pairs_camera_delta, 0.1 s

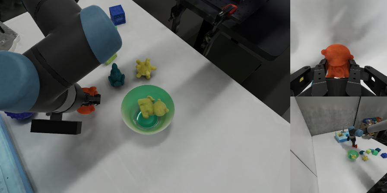R -176 12 503, -1 11 99, -100 -5 0, 38. Camera 533, 1 -45 -89

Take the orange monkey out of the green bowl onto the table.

position x=-2 y=+3 z=+4 rotation rx=+0.6 ry=+0.3 rz=-0.4 grip=-38
